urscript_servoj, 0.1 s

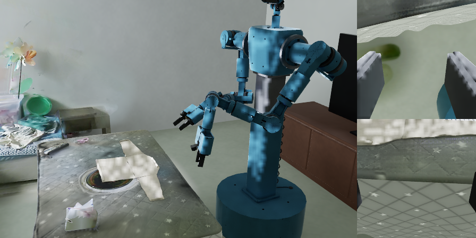R joints 97 -102 45 87 -48 -60 -127, 498 -170 124, 86 0 -50, 0 -100 0, 72. L joints -122 -97 119 -80 -8 102 -16, 590 276 114, 16 -5 -99, -27 -96 0, 40. Torso joints 201. Base. Camera 1297 1612 877, -38 -86 -34, -91 41 0
servoj([1.6999, -1.7863, 0.7940, 1.5240, -0.8441, -1.0446, -2.2107]) # right
rq_move(0) # right
servoj([-2.1333, -1.6843, 2.0759, -1.4035, -0.1395, 1.7808, -0.2724]) # left
rq_move(115) # left
set_torso([0.201])
set_base([0.000, 0.000, 0.0000])

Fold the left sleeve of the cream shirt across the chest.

rq_move(116) # left
set_base([0.010, -0.001, 0.0036])
